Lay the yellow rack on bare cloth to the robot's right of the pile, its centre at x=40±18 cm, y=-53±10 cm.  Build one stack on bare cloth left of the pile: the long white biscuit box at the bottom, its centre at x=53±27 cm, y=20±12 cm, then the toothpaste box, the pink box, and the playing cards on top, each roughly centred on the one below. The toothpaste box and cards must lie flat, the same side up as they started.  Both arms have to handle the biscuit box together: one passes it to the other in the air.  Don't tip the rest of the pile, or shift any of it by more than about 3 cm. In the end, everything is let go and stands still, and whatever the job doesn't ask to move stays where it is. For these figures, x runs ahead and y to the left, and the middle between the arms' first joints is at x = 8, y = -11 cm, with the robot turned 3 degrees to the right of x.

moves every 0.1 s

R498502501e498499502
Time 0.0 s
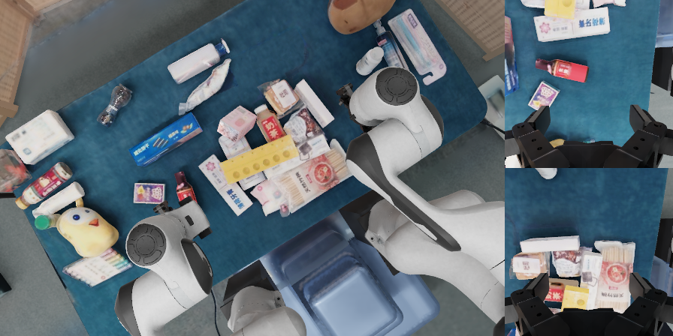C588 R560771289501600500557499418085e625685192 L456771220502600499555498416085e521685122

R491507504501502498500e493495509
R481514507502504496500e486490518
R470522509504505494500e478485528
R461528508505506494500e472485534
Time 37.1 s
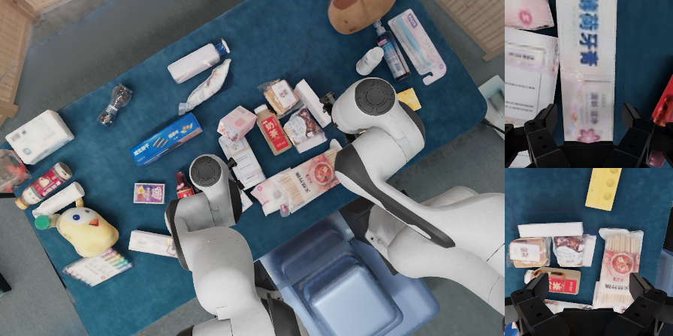C588 R551777285500600500559500419085e628683197 L472831253500600499423500436070e494682180

L500510503
L500507503
L500506502
L500506500
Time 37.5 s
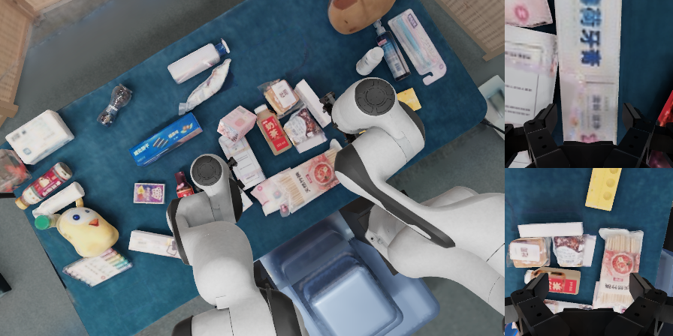C588 R551777285500600500559500419085e628683197 L472834254500600499423500436070e493684184

L500508500
L499508501
L499505501501500500460
L499502501501500500460
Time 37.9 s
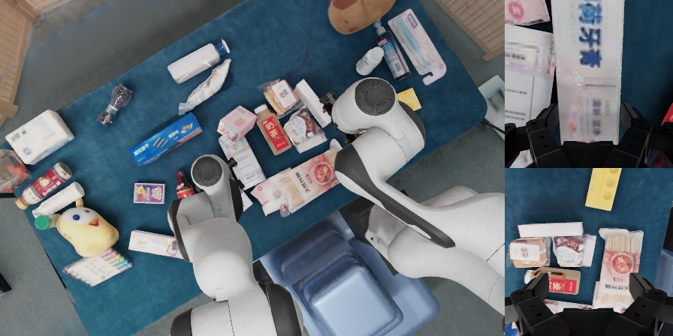C588 R551777285500600500559500419085e628683197 L472837254500600500423500436067e493685186

L500500500500500500460
L500500500500500500460
L501501500500500500460
L501501500500500500460
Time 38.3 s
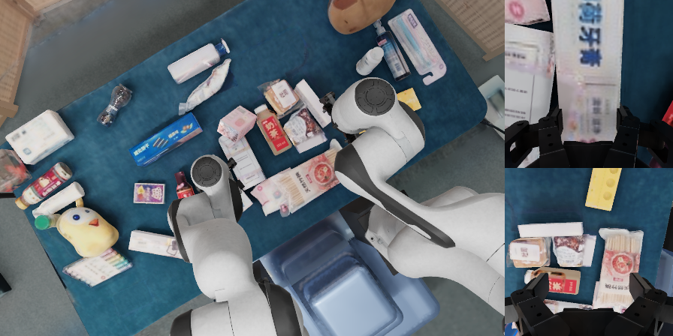C588 R551777285500600500559500419085e628683197 L472836254500600500423500436050e493684185

L501501500500500500460
hold
L501492500
L501483500
L498462497500495500490
L495448494500490500490
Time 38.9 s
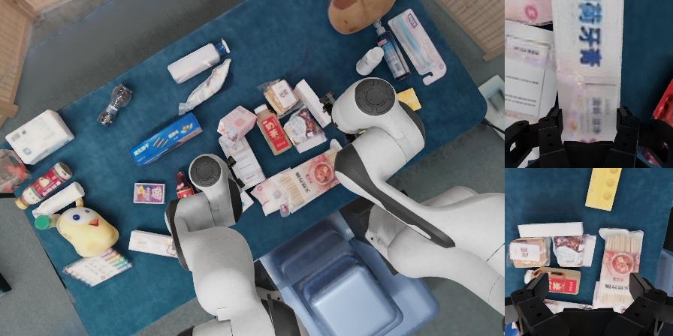C588 R551777285500600500559500419085e628683197 L472827254500600501427501432050e494681178

L489456486499489500490
L484473481499490500490
L479493476499491501490
L477496475500491501490
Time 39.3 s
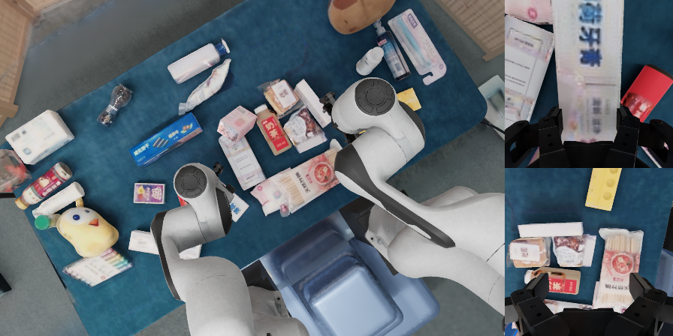C588 R551777285500600500559500419085e628683197 L465817246500600500438500422050e496678164

L477497474500492500490
L476498474500492500490
L476499474500492500490
L477499475500492501490
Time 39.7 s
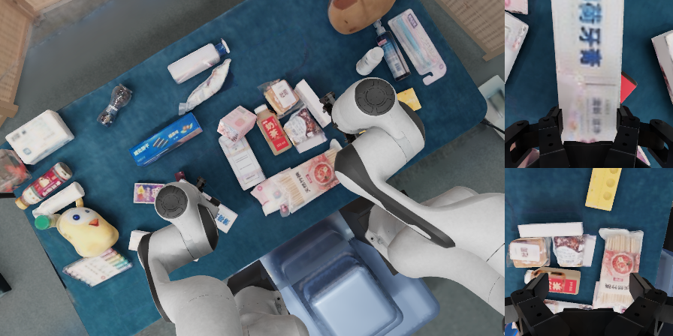C588 R551777285500600500559500419085e628683197 L455817235500600499448500414050e495677158

L477499475501492501490
L477499475501492501490
L477499474500492500490
L476498475500492500490
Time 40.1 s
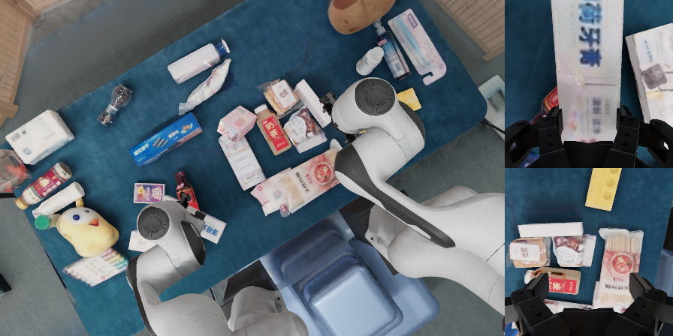C588 R551777285500600500559500419085e628683197 L446817225500600500460500408050e496677153

L476499475500492500490
L477499474500493500490
L477499474500493500490
L477498475500492501490
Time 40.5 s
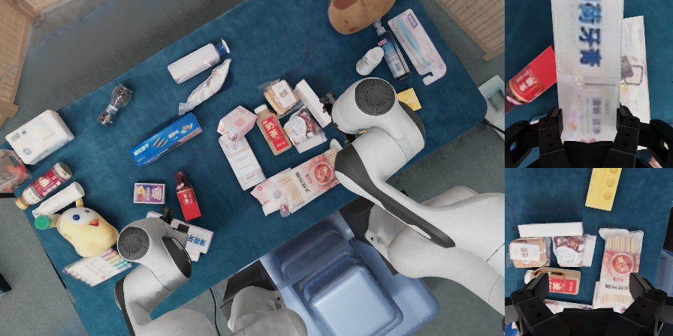C588 R551777285500600500559500419085e628683197 L436817214500600500471500404050e495677150

L477500475500491501490
L479502476500491500490
L486502485500494500490
L489506490
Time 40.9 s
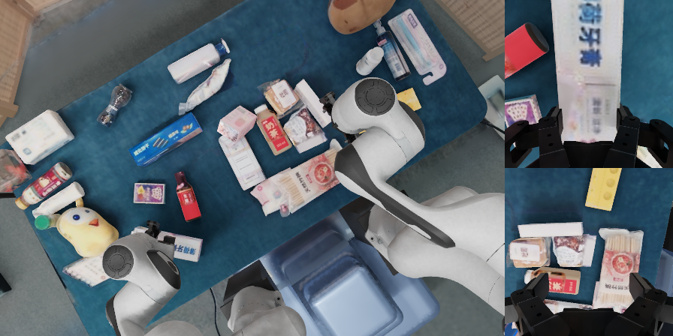C588 R551777285500600500559500419085e628683197 L429817206500600500482500402050e494677149

L490508492500498501490
L489509489
L491506491500498500490
L496503496
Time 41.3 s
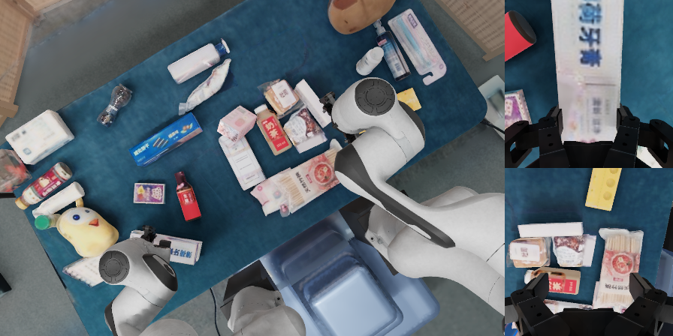C588 R551777285500600500559500419085e628683197 L426820202500600500485500401050e492677151

L497505500
L498506500
L498508500
L499507500
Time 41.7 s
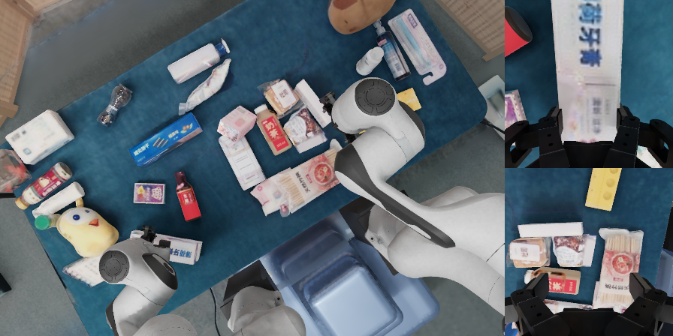C588 R551777285500600500559500419085e628683197 L425823202500600500485500401050e490678154

L499507501
L499506501
L499503500
hold
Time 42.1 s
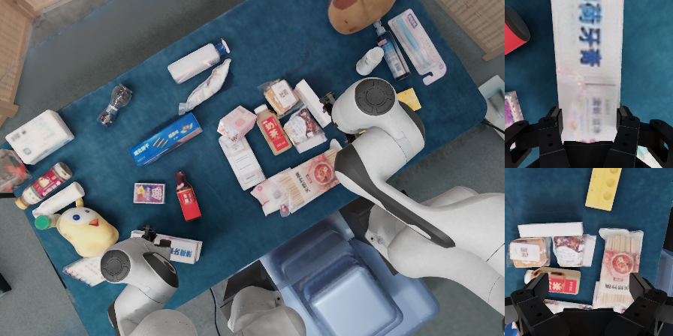C588 R551777285500600500559500419085e628683197 L425825202500600500485500401050e489678156

hold
hold
L500500500500500500535
L500499500500500500535
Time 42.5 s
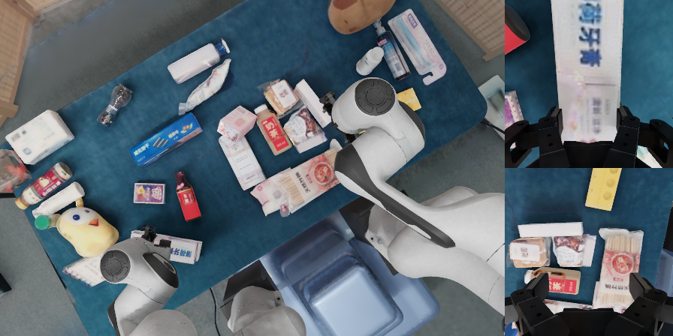C588 R551777285500600500559500419085e628683197 L425825202500600500485500401054e489678156

L500499500500500500535
L500499500500500500528
L501499500500500500519
L501500500500500500509
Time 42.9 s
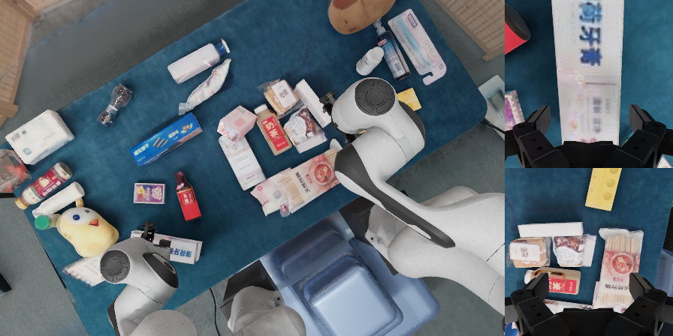C588 R551777285500600500559500419085e628683197 L425825202500600500485500401085e489678155

hold
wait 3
L500491500
L500482500
L504471506499497500500
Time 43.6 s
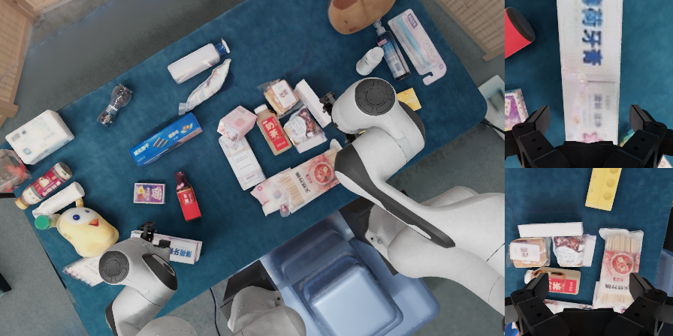C588 R551777285500600500559500419085e628683197 L425820202500600500486500401085e492677152

L507469511498494501500
L514479521497492502500
L516490525497491502500
L518499527497491501500
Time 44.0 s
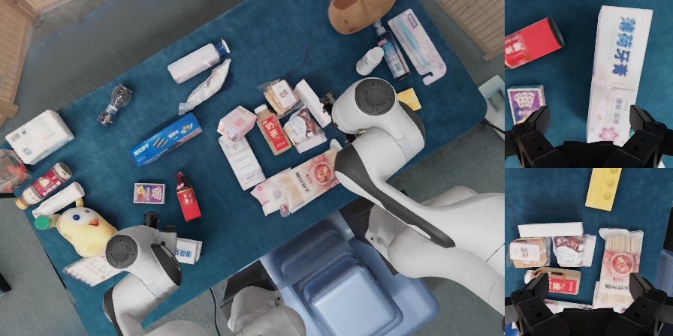C588 R551777285500600500559500419085e628683197 L430812209498600497496497400085e498677147

L517499528498492501500
L517500528498493501500
L518500528498493501500
L518501529498493501500
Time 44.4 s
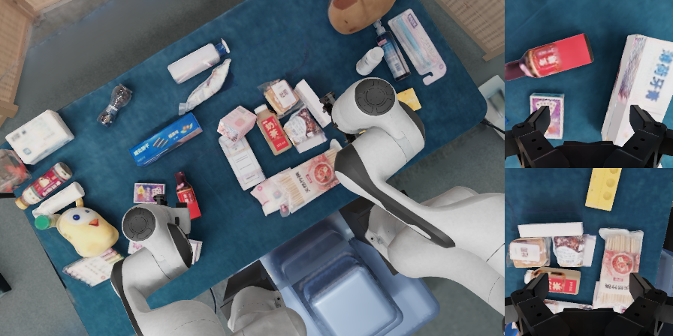C588 R551777285500600500559500419085e628683197 L438812222496600494509494401085e497677153

L517500530498493501500
L518501529498493501500
L518501529498493501500
L518501529498493501500
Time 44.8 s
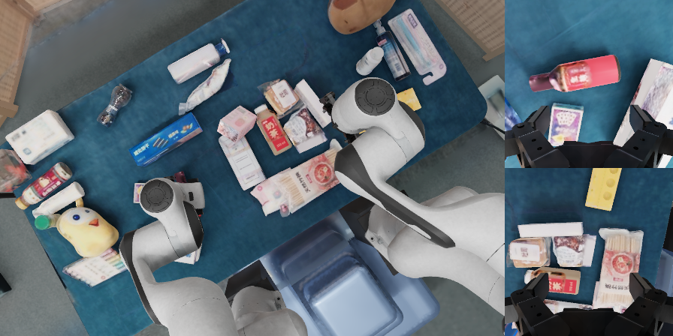C588 R551777285500600500559500419085e628683197 L446812234495599491519492402085e496677159

L518501528498493501500
L518500529498493501500
L518500529498493501500
L518501529497493501500
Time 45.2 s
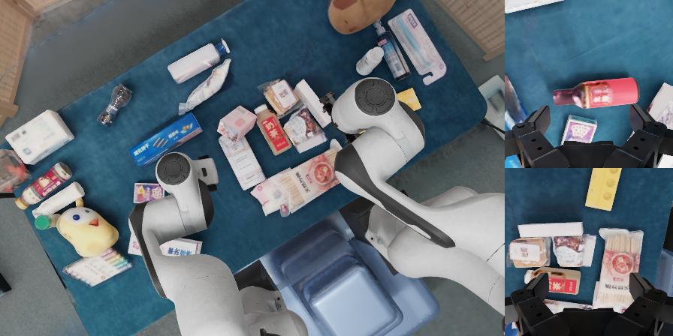C588 R551777285500600500559500419085e628683197 L452812244494599488528491404085e495678165

L518501529497492501500
L518501529498493501500
L518500529498493501500
L518501528498493501500
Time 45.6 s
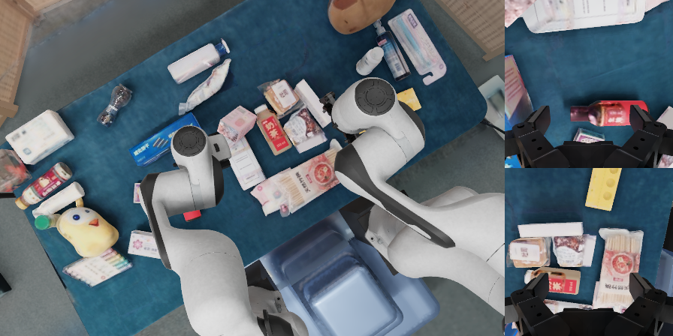C588 R551777285500600500559500419085e628683197 L461812258493599484540488409085e493680175

L518501529498493501500
L518501529498493501500
L518501529497493501500
L518501530497493501500
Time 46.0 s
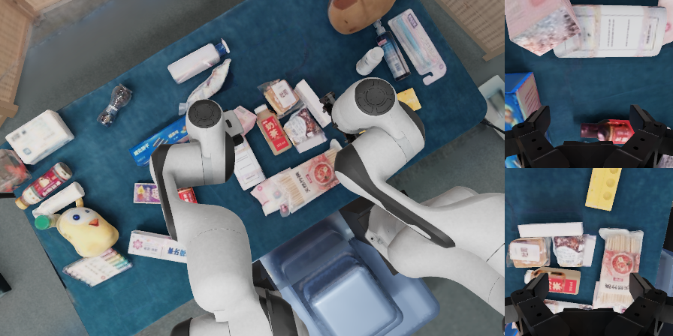C588 R551777285500600500559500419085e628683197 L467811268493598482548487413085e492683182

L518501529498493501500
L518501528498493501500
L519501528498493501500
L519501530498493501500
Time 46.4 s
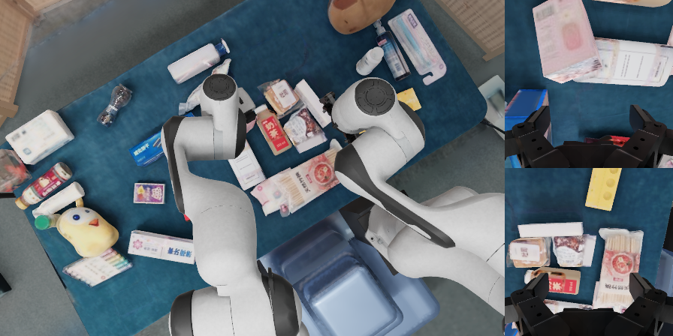C588 R551777285500600500559500419085e628683197 L475812279494597478558486419085e492687192

L517502528498493501500
L511501517498496500500
L509503513498496500500
L508504512499495500500
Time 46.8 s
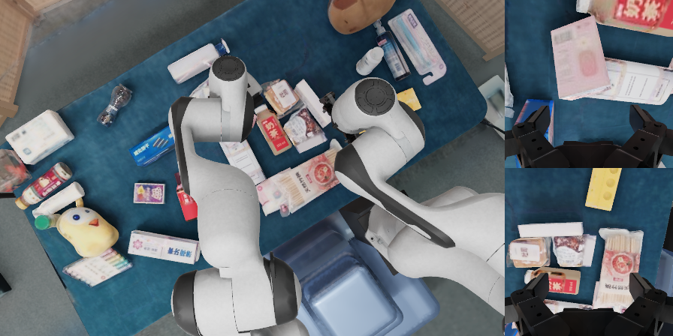C588 R551777285500600500559500419085e628683197 L480812288494597476565485425085e492692199

L511505514499496500500
L509504512498497500500
L506502508
L504504506
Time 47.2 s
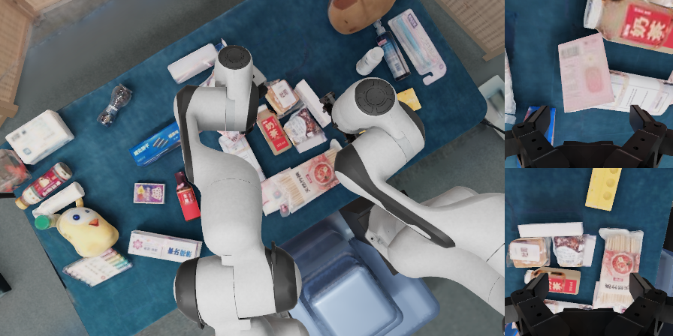C588 R551777285500600500559500419085e628683197 L483813292494596474567485428085e492695203

L504507503
L503508503
L503508504
L503508504
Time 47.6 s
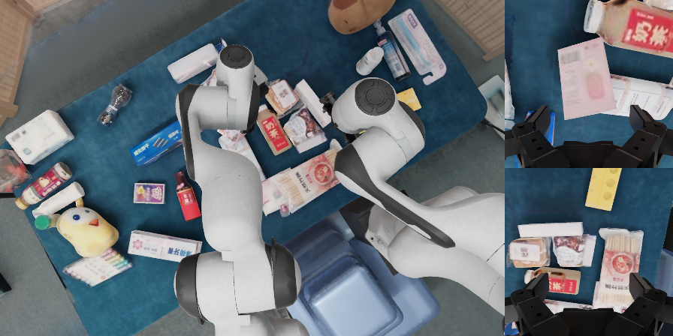C588 R551777285500600500559500419085e628683197 L484815293494596474568484428085e492696205

L503506503
L502503503
L501501502
hold
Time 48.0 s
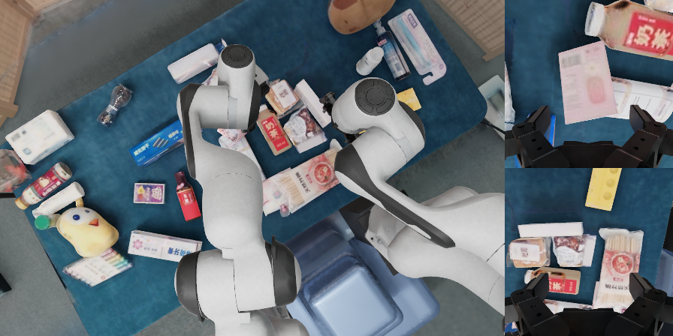C588 R551777285500600500559500419085e628683197 L484816294494596474568484428085e492697205

L501502500
L501502500
hold
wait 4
L501503501499497501500
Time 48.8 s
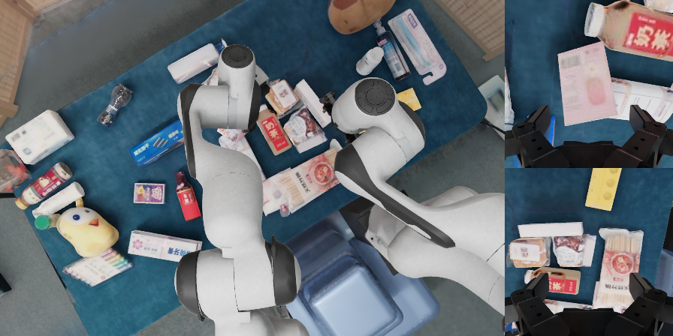C588 R551777285500600500559500419085e628683197 L484817294494596474567484428085e492697205

L501505502499495501500
L502511502497491502500
L503514502495487503500
L502517500496492502500
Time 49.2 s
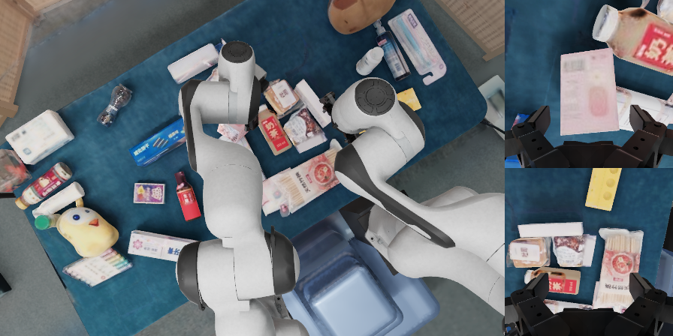C588 R551777285500600500559500419085e628683197 L485822294496595469577483439085e492701210

L502515500498497501500
L500511497
L499508498
L500508498
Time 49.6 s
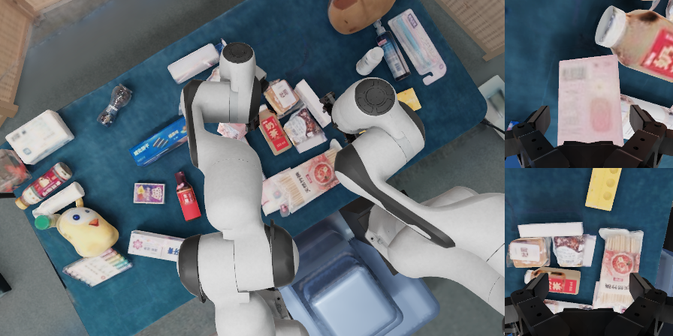C588 R551777285500600500559500419085e628683197 L485827294496595468578483441085e492703212

L499508497
L499507497
L499506497
L499506497
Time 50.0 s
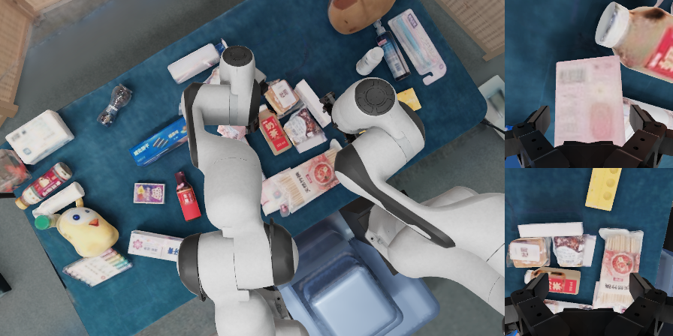C588 R551777285500600500559500419085e628683197 L485829293496595468579483441085e492704213

L499504498500499501460
L499502499500499501460
L499500500500500501460
L500499500500500501460
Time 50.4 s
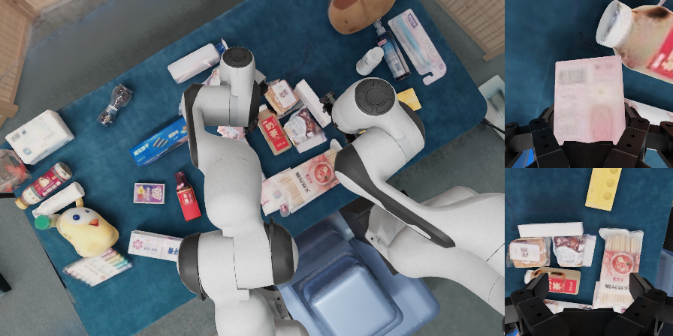C588 R551777285500600500559500419085e628683197 L485830292496594467579483441063e492704213

L499499500500500501460
L500500499500500500460
L500500499500500500460
L500500499500500500460
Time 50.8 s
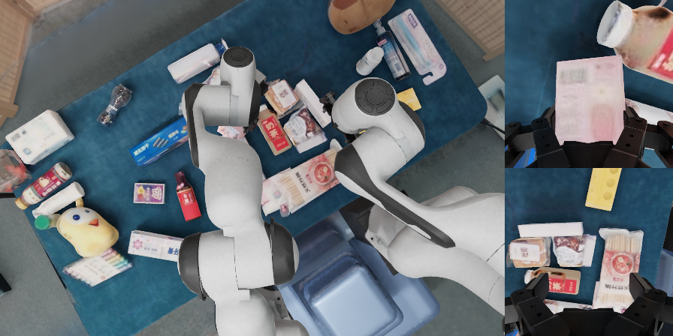C588 R551777285500600500559500419085e628683197 L485830293496595468579483441060e492704212

L500490499
L500481499
L498461496502505497490
L497450494503509495490
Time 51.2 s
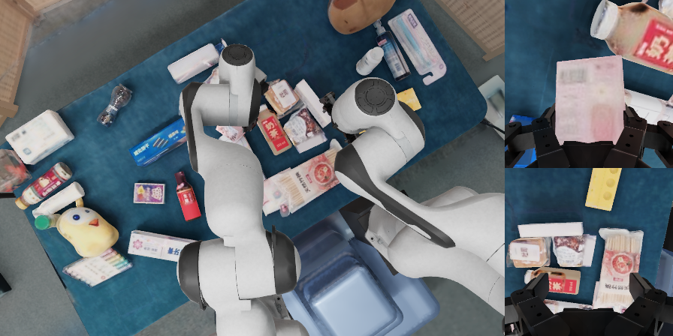C588 R551777285500600500559500419085e628683197 L485820292496595469576483437060e493699208

L492456484504510494490
L489471479504510494490
L487488474504510493490
L485490474505510493490
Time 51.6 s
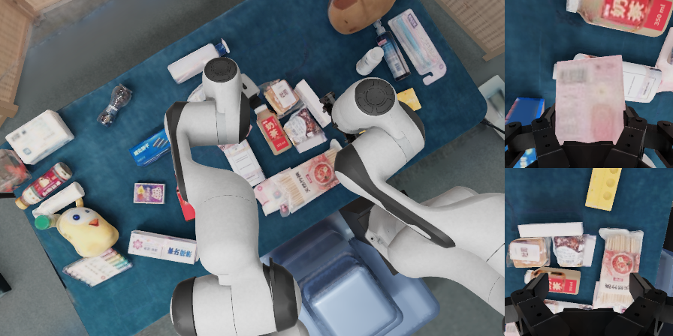C588 R551777285500600500559500419085e628683197 L479808283500597475564480425060e492689194

L484491472505510494490
L485494471505509494490
L485499471504508495490
L484500472504508495490
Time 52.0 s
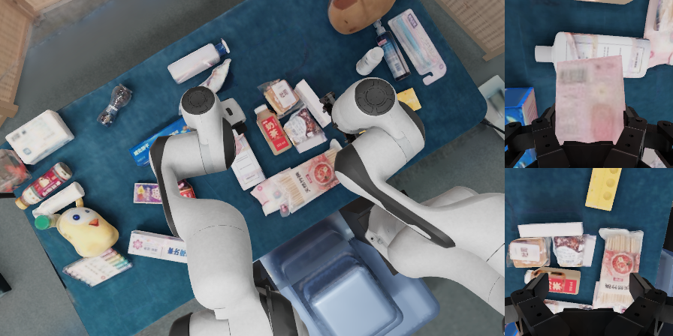C588 R551777285500600500559500419085e628683197 L473807271505598480551480416060e492683183

L483499471504508496490
L484499471504507495490
L483499471504507495490
L483499472504508495490
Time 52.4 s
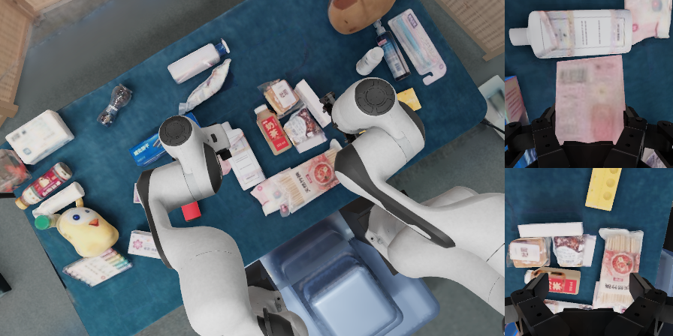C588 R551777285500600500559500419085e628683197 L467807260509598484542481411060e493680174

L483499472504508496490
L484499472504508496490
L484499472504508495490
L483499472504508495490
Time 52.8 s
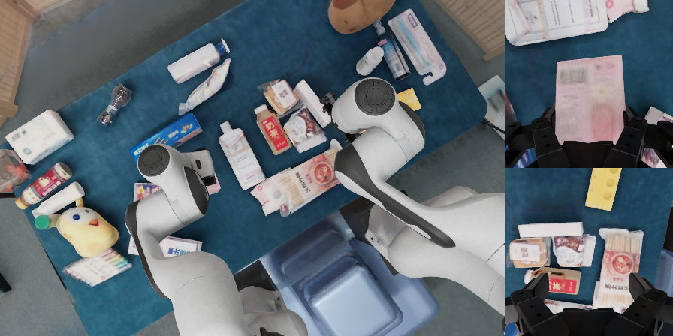C588 R551777285500600500559500419085e628683197 L459807246514598488528484405060e495678165

L483499472504508496490
L483499472504508496490
L484499472504507495490
L482498471503507495490
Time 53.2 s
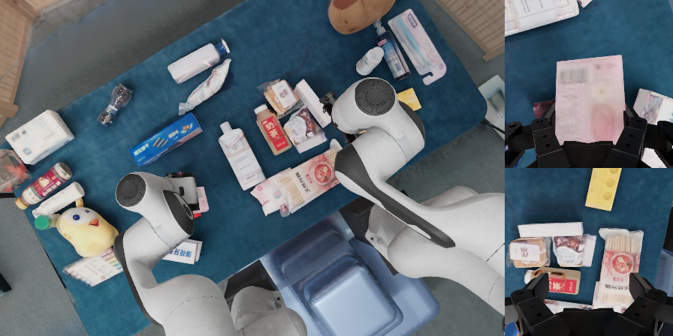C588 R551777285500600500559500419085e628683197 L452807233520598491516487402060e496677159

L482498471503508496490
L483498472503508496490
L483499471504508496490
L482498471503508495490
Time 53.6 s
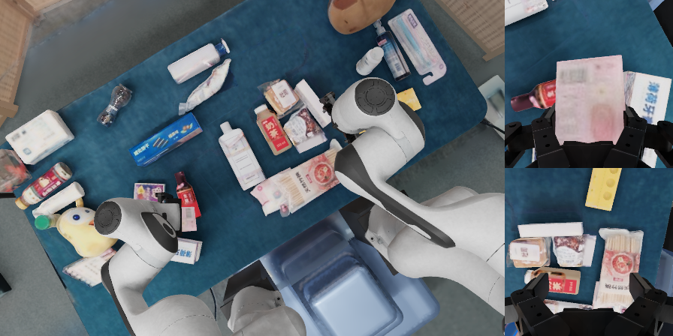C588 R551777285500600500559500419085e628683197 L445807221525597493504492400060e496677154

L482498471503508496490
L483498471503508496490
L482500471504509495490
L484501472504509495490
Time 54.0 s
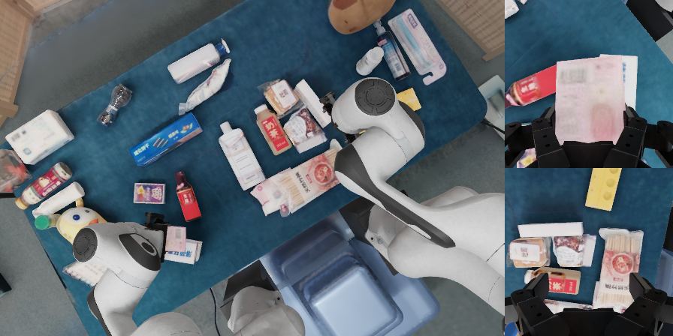C588 R551777285500600500559500419085e628683197 L439807210530595494493496400060e495677151

L488501484502505497490
L491504490501503498490
L492507491500503499490
L490508488501503499490
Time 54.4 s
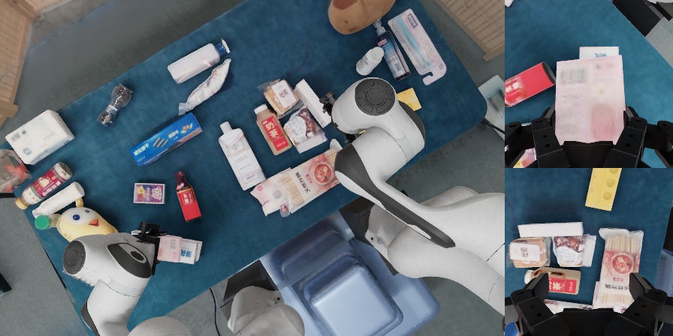C588 R551777285500600500559500419085e628683197 L435809203533594495486499401060e493677152

L491506490
L496502496
L498504499
L498506500
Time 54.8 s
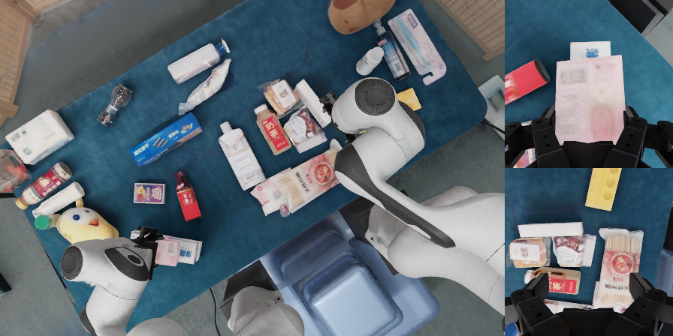C588 R551777285500600500559500419085e628683197 L434811201534594495485500401060e492677153

L498509500
L498508501
L498507501
L498506501
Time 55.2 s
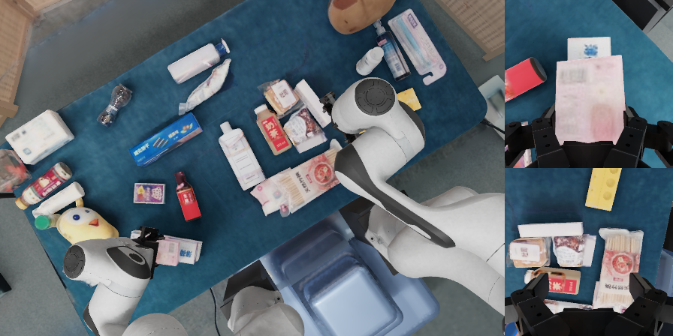C588 R551777285500600500559500419085e628683197 L433814200533594495485500401060e490678155

L498504501
L498501502
L498500502
L498500502
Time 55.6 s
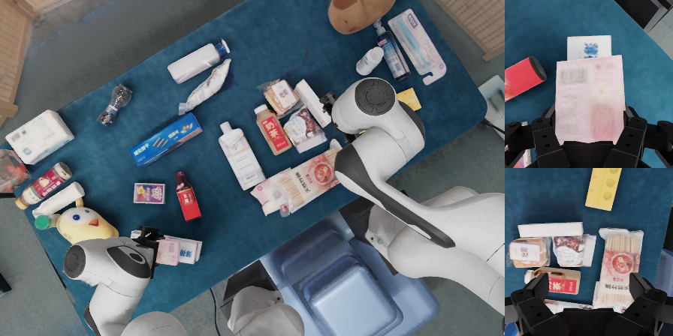C588 R551777285500600500559500419085e628683197 L433815201533594495485500401060e490678156

hold
hold
hold
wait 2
L500500500500500500525
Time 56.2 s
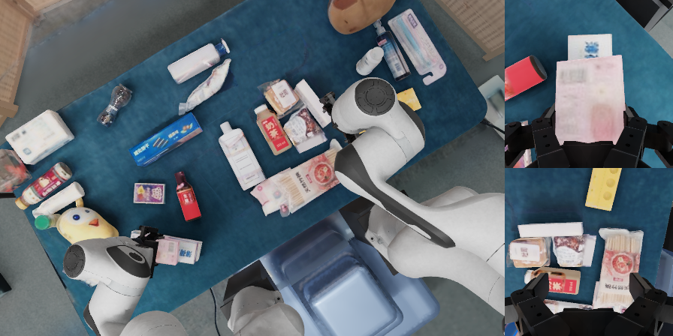C588 R551777285500600500559500419085e628683197 L433815201533594495485500401060e489678156

L500500500500500500525
L500500500500500500525
L500500500500500500519
L500500500500500500509
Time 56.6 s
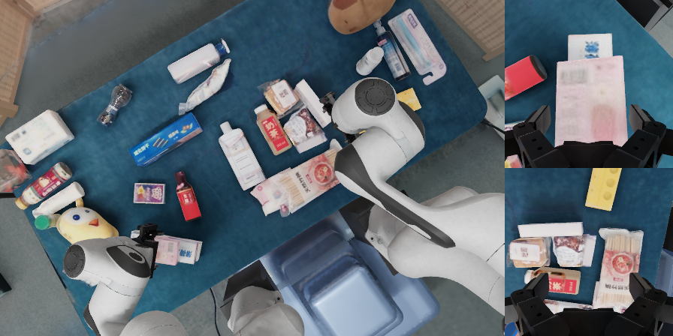C588 R551777285500600500559500419085e628683197 L433815201533594495485500401085e490678156

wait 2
L501500500
L501491500
L500483500
L498470504500499502500
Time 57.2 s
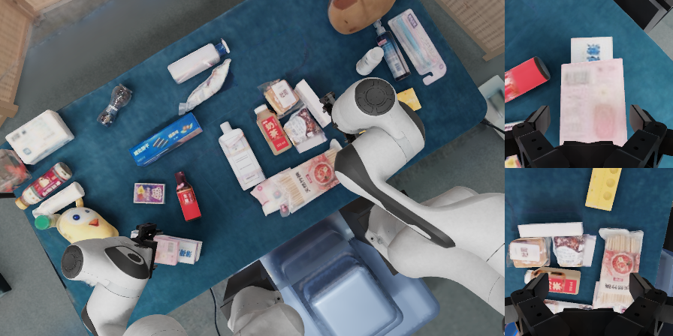C588 R551777285500600500559500419085e628683197 L433811202533594496485501401085e491677154

L497464508500499504500
L495474518500498506500
L493485525500498507500
L490497530499498507500
